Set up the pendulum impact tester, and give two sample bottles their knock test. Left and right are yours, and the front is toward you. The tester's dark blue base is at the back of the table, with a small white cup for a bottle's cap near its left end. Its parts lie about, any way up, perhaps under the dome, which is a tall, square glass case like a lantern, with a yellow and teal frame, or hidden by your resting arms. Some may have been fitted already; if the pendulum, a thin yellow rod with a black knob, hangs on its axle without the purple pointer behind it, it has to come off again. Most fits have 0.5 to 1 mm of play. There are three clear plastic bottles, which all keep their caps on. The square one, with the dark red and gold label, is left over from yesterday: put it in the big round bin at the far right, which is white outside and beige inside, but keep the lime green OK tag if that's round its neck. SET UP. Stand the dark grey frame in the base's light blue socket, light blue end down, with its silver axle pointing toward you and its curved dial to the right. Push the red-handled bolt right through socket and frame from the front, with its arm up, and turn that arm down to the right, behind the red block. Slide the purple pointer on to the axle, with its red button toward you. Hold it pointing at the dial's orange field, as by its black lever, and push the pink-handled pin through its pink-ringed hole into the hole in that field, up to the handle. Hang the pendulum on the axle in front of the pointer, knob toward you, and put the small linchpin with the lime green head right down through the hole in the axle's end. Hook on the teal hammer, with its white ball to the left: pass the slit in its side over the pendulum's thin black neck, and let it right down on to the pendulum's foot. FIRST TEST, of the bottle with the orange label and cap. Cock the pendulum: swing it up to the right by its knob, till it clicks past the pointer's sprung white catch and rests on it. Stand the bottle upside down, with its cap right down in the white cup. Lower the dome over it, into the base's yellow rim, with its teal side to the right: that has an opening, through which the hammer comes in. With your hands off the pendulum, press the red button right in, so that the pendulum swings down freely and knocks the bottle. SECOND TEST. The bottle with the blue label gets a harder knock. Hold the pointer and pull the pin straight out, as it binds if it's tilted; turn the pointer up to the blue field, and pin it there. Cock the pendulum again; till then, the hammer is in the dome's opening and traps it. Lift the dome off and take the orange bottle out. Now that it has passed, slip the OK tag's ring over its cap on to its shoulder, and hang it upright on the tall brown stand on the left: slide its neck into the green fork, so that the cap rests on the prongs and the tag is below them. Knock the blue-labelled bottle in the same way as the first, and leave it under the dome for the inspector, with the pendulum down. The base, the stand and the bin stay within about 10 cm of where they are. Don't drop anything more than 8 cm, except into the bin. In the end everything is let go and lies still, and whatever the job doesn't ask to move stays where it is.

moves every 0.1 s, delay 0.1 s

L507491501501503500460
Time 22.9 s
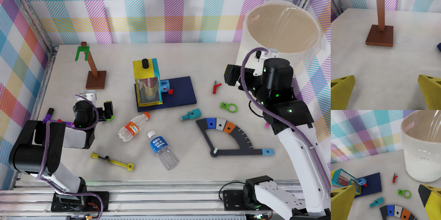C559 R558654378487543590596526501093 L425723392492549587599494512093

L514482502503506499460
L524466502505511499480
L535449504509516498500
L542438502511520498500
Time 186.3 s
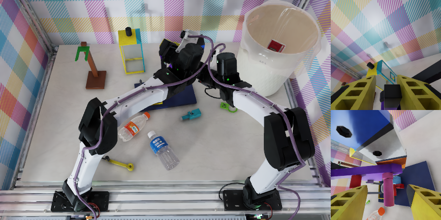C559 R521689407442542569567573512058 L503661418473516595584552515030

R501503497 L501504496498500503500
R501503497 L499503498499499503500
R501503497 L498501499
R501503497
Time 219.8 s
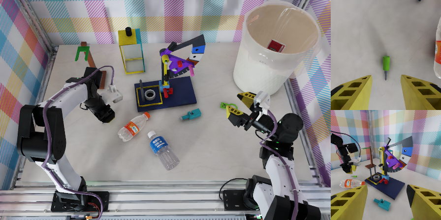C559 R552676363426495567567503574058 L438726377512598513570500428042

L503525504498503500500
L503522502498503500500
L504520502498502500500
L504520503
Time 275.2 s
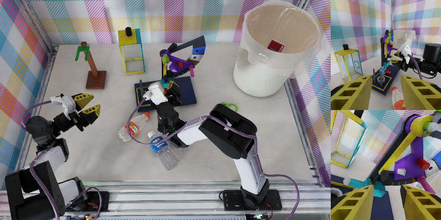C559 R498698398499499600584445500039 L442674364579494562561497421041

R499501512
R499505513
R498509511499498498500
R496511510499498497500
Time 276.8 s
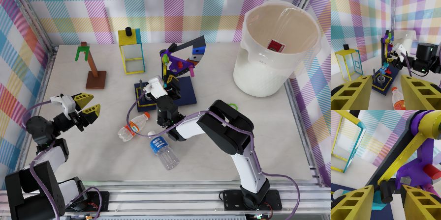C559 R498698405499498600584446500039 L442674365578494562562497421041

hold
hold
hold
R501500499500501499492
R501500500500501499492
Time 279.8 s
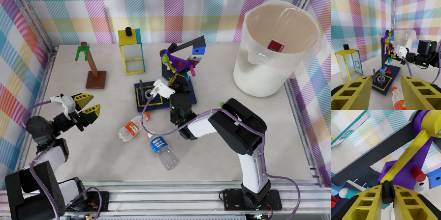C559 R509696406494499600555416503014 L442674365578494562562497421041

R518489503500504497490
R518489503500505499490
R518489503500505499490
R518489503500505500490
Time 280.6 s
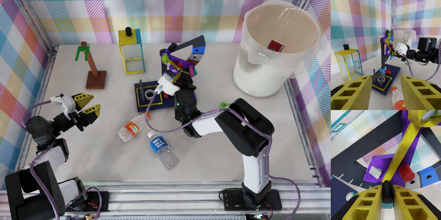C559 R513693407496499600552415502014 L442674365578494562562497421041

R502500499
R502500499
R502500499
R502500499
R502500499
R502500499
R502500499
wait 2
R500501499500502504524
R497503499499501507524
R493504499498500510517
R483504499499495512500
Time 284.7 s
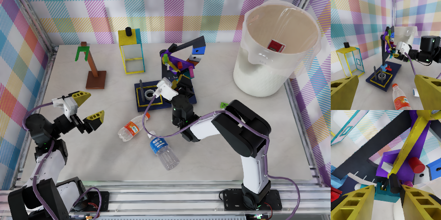C559 R511698402496502600561421504036 L443676363576502564564500423084

R505489467501503502500 L513545499477496517500
R507487478502503502500 L513548496475496518500
R510485490502504503500 L513547493476496519500
R512484498502505504500 L511542493478496519500
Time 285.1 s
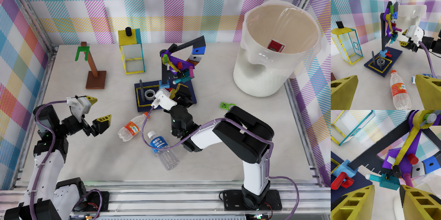C559 R509699393494503600559420506036 L448689363571527565568495427084

R511484500502505504500 L511538493480497520500
R510486500502504503500 L510534494481497520500
R510487500502504503500 L509532495482496520500
R508489500502503503500 L508533496482496519500
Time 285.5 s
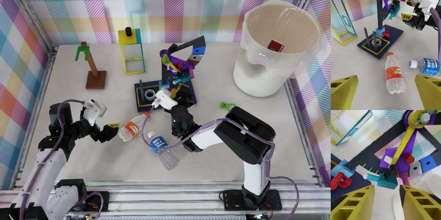C559 R510696393496502600561421504036 L452700360562552558571494430084

R506494500 L508534496481495519500
R503499500 L508531497482494518500
L508526498483494517500
L504518500487494512500
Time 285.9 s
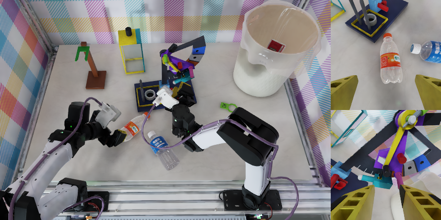C559 R512695393498501600562421502036 L455712357548573548573497432084

L503514501489494510500
L504511501491495508500
L508510500491497507500
L508508500492497506500
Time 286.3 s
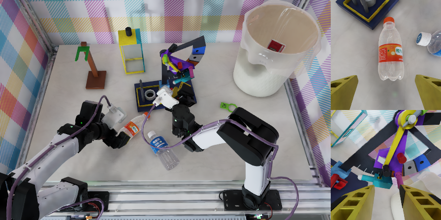C559 R512695393498501600562421502036 L455718357538583542576499435084

L507505500493498504500
L507504500494498504500
L507504500494498504500
L508505500494499504500
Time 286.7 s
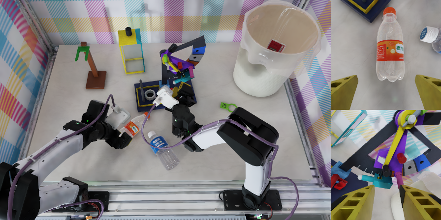C559 R512694393498501600562422502036 L456720356532587539577500436084

L508505500494499503500
L507502500495499502500
L507500500496499501500
L507498501
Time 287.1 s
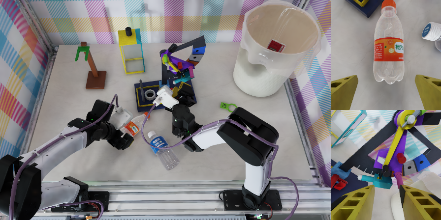C559 R512694393498501600562422502036 L456722356529589536578500437084

L507498501
L507498500
L507498500
L506498500
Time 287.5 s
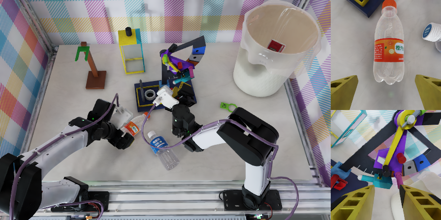C559 R512694393498501600562422502036 L457722356528589535578500438084

L503499500
hold
hold
hold
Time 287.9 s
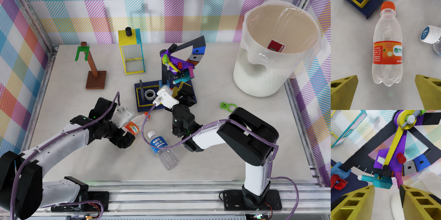C559 R512694393498501600562422502036 L457721356528590534578499438084

hold
hold
L504507503500501499500
L508514507499502500500
L510519510
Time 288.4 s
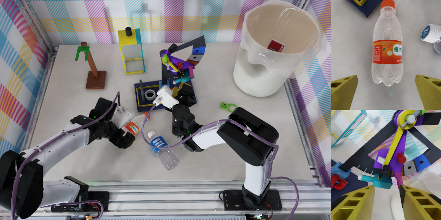C559 R512694393498501600562422502036 L457724356527591531578498438084

L512517513502502499500
L511508515505502497500
L509506514506501497500
L508506513505501497500
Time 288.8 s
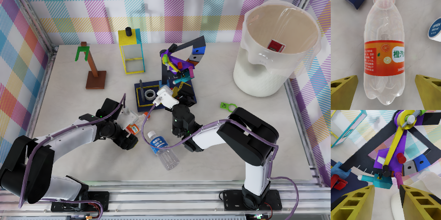C559 R512694393498501600562422502036 L460729357526592529577498436084

L507507511504501497500
L506506508504500498500
L506505507504501498500
L506506506504500498500
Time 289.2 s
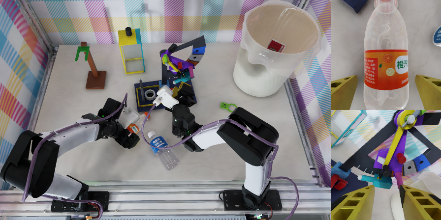C559 R512694393498501600562422502036 L461731359527591530577498436084

L504510506503500498500
L504510506503500498500
L502509504
L501506502
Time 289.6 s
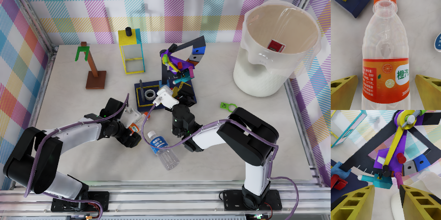C559 R512694393498501600562422502036 L462732361528591531577498436084

L500505500
L500506499
L499506499
L499506498
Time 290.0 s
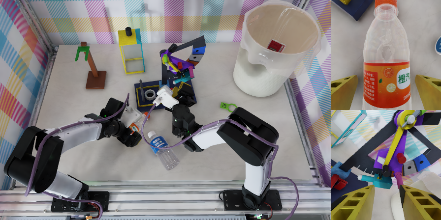C559 R512694393498501600562422502036 L463732361528590532577499436084

L499505498
L500502500
hold
hold
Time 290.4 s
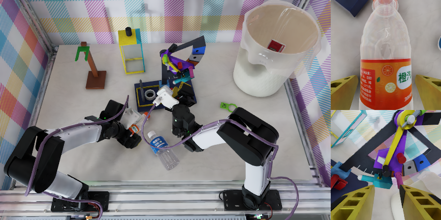C559 R512694393498501600562422502036 L462733361529590533577499436084

hold
hold
hold
L500501499499500500494
L500501499499500500494
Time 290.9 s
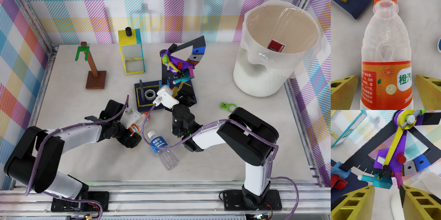C559 R512694393498501600562422502037 L462733361529590533577499436082

L500501499499500500488
L500500499499500500488
L500500499499500500488
L500500499499500500488
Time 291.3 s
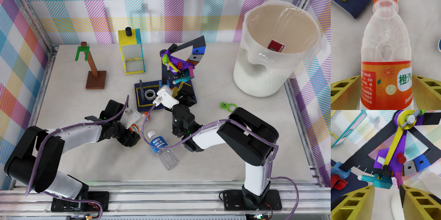C559 R512694393498501600562422502037 L462733361529590533577499436065

L500500499499500500488
L500500499499500500488
L500500499500500500488
L500500499500500500488
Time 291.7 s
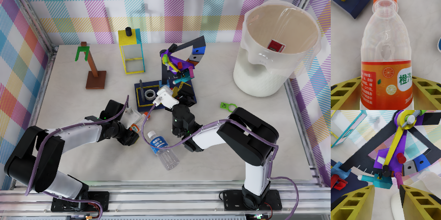C559 R512694393498501600562422502037 L463734361529590533577499436053

L500500499500500500488
L499500500500500500494
L499500500500500501494
L500500500500500501494
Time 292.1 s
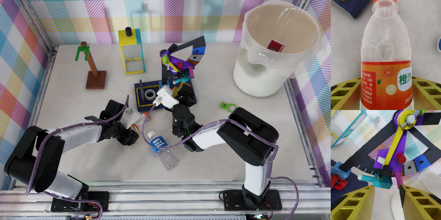C559 R512694393498501600562422502037 L463734361529590533577499436052

L500500500500500500504
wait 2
R508496494500497503500 L499489499
R517492488500494507500 L499479499
R527485484500490513500 L499467499499499500500
R529475484502487520500 L500455501
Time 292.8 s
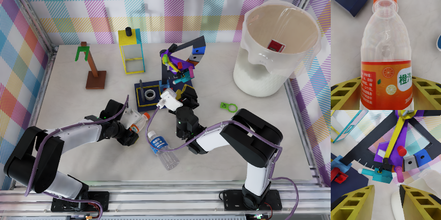C559 R518695390495503600564423505037 L462732360528591530577498436052

R526475487501483523500 L500449503498493494500
R522481490500481522500 L498450501494489491500
R517486492498478521500 L496456496489485489500
R513490492496477520500 L493459494486482487500
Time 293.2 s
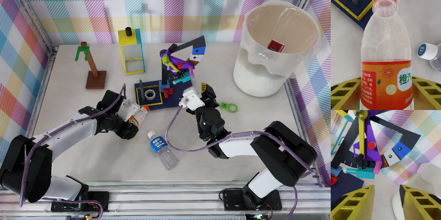C559 R531686387484496599579440510037 L463718362531590529581491442053

R511493491494475519500 L493459491486481486500
R509494490493474519500 L494457489486481485500
R508495488492473518500 L495455488486481485500
R507496485491472517500 L495454488486481485500
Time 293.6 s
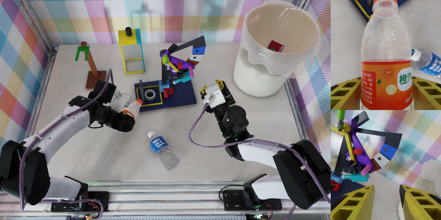C559 R540681386469492595587457525037 L461709361537590523588474462053

R506496480489471517500 L495454486486480485500
R506497475488471516500 L495455483485480485500
R504500468486470516500 L495454481485481485500
R503503463485470515500 L496454481485481485500
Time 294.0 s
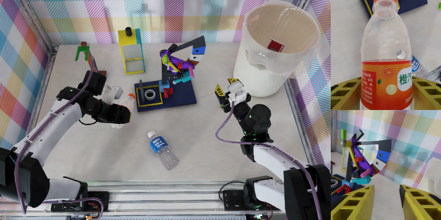C559 R549675382453489588586473543037 L459697359544588518590458485053

R501506458483470514500 L498455482485481485500
R500507455481470513500 L499456484485481485500
R496509458482473511500 L502457488485481485500
R494511461482475510500 L503458491485481485500
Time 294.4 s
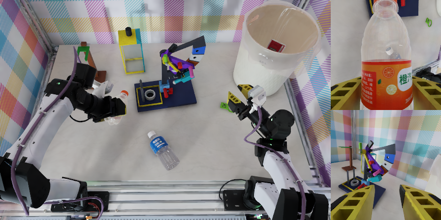C559 R555672370438489578578488561037 L459686357552584515584447509053

R490514473485481507500 L506462496484481485500
R490513483488487505500 L507467501482481485500
R491511491491491504500 L510472507480482485500
R494509494492495503500 L511475512480482485500
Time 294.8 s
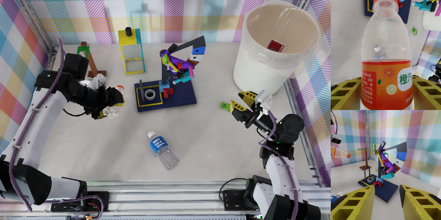C559 R553674364428492569570496572037 L461676359559579514573439532053

R495508496493496502500 L513477517480482486500
R496507498494497502500 L514478521480482486500
R498506499495498501500 L517481527480482486500
R499504500497499501500 L519485530480483486500
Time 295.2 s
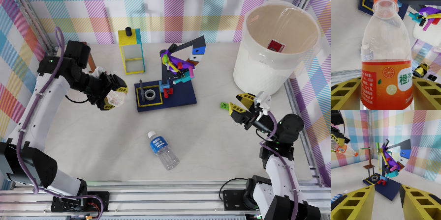C559 R553675363427494568568500574037 L465671367566574512558439554053

R500502501 L521488533479483486500
L523490534479484486500
L524492535479485486500
L526493535480485486500
